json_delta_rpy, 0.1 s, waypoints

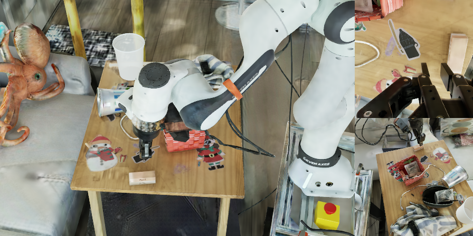R 493 275 95, 18 -17 -97, -34 91 -22, 23. Camera 173 1081 1066, 19 -69 -70, -96 -26 0

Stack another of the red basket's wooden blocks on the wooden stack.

{"arm": {"position": {"x": -7.5, "y": -84.6, "z": 27.5}, "rotation": {"roll": 2.6, "pitch": 1.4, "yaw": -2.0}, "grip": 0.28}}
